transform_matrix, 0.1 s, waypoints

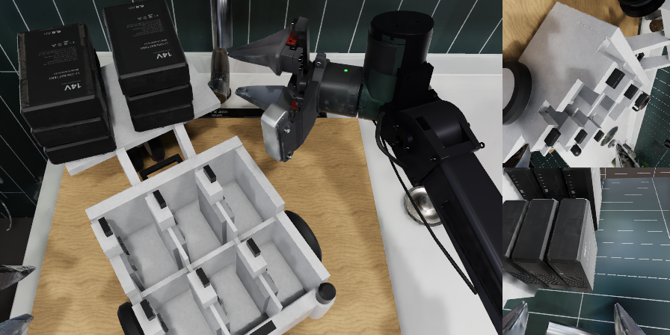R 379 -43 358, 35 92 -18, 11 15 98, 59. L 133 203 270, 57 -42 -71, 74 -11 66, 57. Camera 7 -26 753, 51 -5 -86, -3 -100 4
right matrix: -0.931 0.107 0.350 0.379 0.363 0.155 0.919 -0.043 0.044 0.982 -0.183 0.358; gripper: 0.059
left matrix: 0.353 0.742 0.570 0.133 0.902 -0.108 -0.419 0.203 -0.249 0.662 -0.707 0.270; gripper: 0.057

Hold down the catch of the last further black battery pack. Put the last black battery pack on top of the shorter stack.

right matrix: -0.918 0.240 0.316 0.375 0.365 0.196 0.910 -0.049 0.157 0.951 -0.267 0.326; gripper: 0.058
left matrix: 0.346 0.744 0.572 0.133 0.904 -0.100 -0.417 0.203 -0.253 0.661 -0.707 0.270; gripper: 0.058
